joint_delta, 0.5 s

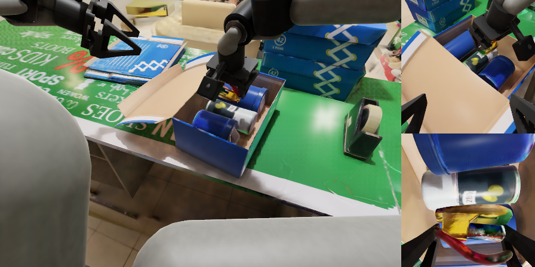R joints -90 34 -79 -103 -12 11 -79, 495 -32 138, 20 -17 -97, 62 79 -1, 63. L joints -51 84 -33 -111 62 14 -66, 499 193 267, 19 -84 -50, -98 -22 0, 88. Torso joints 709. Base. Camera 63 63 446, 67 -2 -74, -3 -100 0

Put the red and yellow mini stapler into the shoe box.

R521469469521487506530494 L500500500500500500500502
